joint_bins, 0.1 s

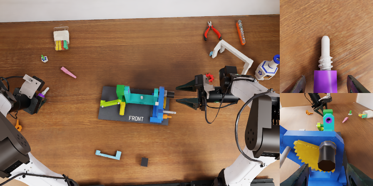R joints -7 111 60 -49 -80 -97, 322 -124 133, 11 98 -17, 99 -11 -4, 45. L joints 35 114 68 -27 26 63, 373 420 20, 45 -23 -86, -51 -86 -3, 49. Camera 33 35 906, 36 -2 -93, -4 -100 1

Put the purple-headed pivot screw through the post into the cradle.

128 128 128 128 128 128 123 128 128 128 128 128 128 135
